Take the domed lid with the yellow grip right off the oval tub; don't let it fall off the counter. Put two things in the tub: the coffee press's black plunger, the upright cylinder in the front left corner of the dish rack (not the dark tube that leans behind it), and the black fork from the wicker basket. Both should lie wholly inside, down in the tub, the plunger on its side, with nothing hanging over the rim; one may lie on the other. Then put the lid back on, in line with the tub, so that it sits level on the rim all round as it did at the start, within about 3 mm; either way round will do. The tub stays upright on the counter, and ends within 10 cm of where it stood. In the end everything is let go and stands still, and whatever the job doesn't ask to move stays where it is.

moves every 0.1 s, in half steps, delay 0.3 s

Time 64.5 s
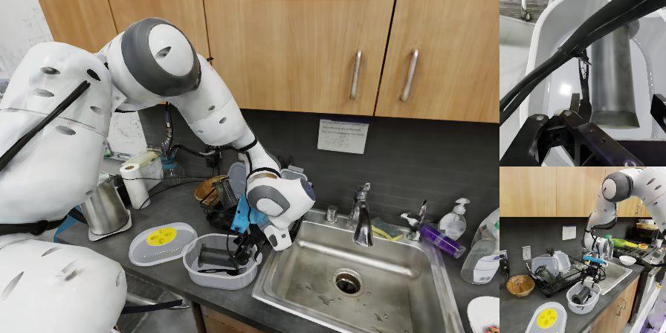C528 R474655395435575511516498599073e451510356

R399490526496486486500
R403494527496486486500
R407494528498488487500
R410492530498488487500
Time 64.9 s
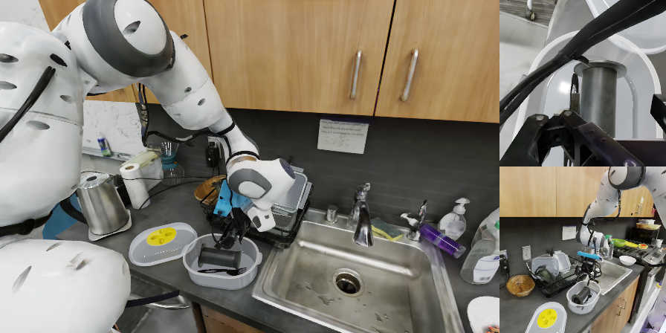C528 R461647400437578507508497600073e443502351

R412490530498488487500
R412490530498488487500
R410490531500488487500
R410490531500488487500
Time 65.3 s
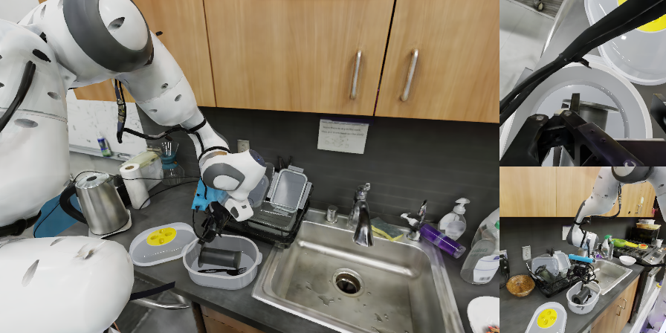C528 R447647406442582501498497600073e435500350

R410490530499488485500
R412492530499486485500
R412492532499486485500
R412492536500488487500
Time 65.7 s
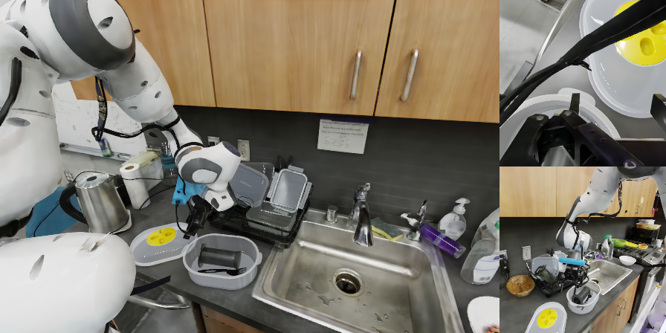C528 R433647411448585497488497599073e428498348

R418494538500488487500
R429496536499490489500
R441498531499494491500
R458512526498496493500
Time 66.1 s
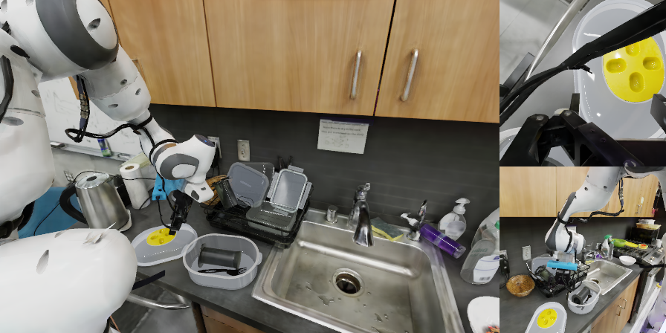C528 R419646415455589492479498598073e422497347

R470522522498498493500
R479530518497500495500
R486534517497500495500
R486536517
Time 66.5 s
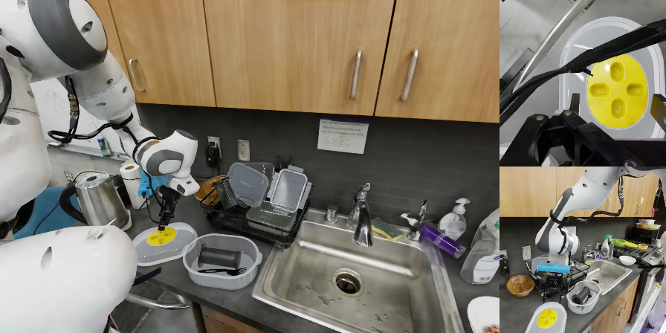C528 R410644419459591490472498596073e418498347

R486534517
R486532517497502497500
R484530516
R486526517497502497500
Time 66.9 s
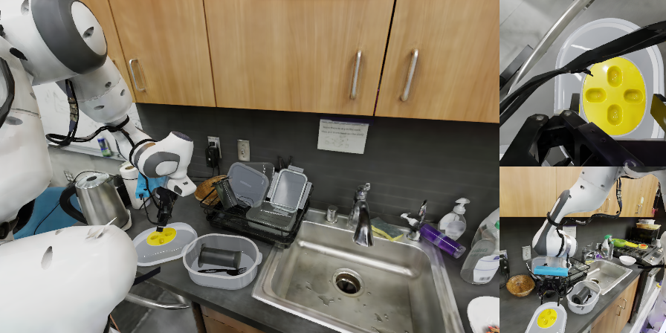C528 R407647420461591490471498596073e417499348

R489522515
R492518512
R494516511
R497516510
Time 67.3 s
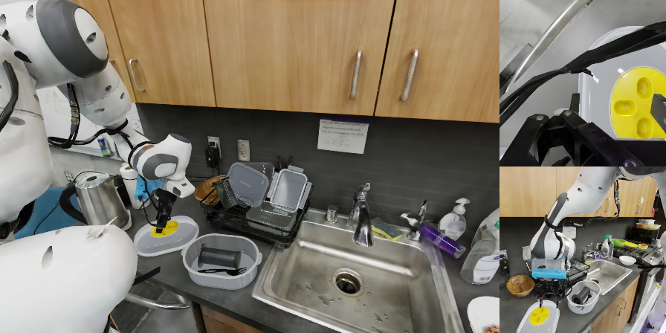C528 R406649420462592489469499595073e416501350

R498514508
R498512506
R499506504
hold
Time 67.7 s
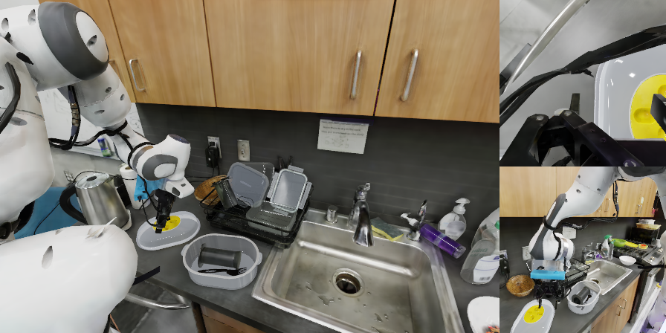C528 R405650421462592489470500595073e415502351

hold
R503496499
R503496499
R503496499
